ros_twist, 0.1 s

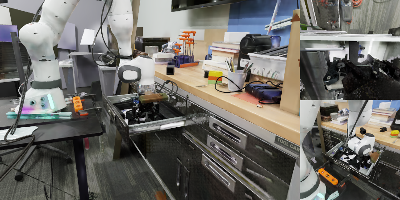R 447 -107 -214, 0 0 -100, -100 -7 0, 74. Camera 135 -1100 257, 30 90 -31, 95 -32 0

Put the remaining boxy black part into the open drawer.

twist: {linear: {x: 0.036, y: 0.033, z: 0.199}, angular: {x: -0.01, y: 0.01, z: -0.06}}
gripper: {position: 0.074}
